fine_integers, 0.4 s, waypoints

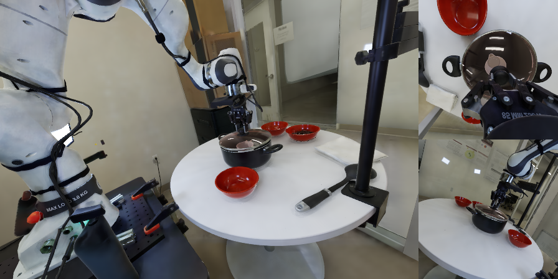R 638 -28 163, 0 1 -100, 0 100 1, 45. Camera 128 -522 399, 51 80 -33, 77 -59 -23
63812,-2799,16323,48,-31371,-108,4488

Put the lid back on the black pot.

63715,-2896,15238,-34,-31397,-55,467
